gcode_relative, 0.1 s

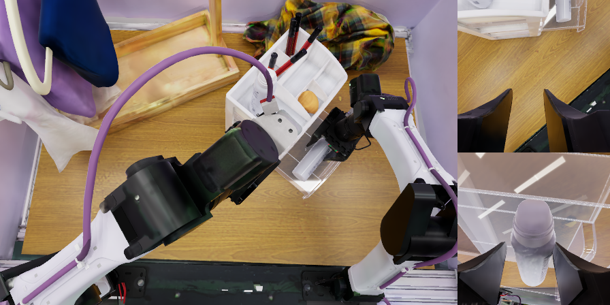R 360 -258 38, 4 18 -98, -62 -77 -16, 54. L 249 -29 309, 45 -44 -78, -70 -71 -1, 38. Camera 146 -4 826, 24 0 -97, 2 -100 1

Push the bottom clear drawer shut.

T1 G91 G1 X0.0 Y0.5 Z0.0 A0.0 B0.0 C0.0 S54.3
T2 G91 G1 X0.0 Y0.0 Z0.0 A0.0 B0.0 C0.0 S38.0
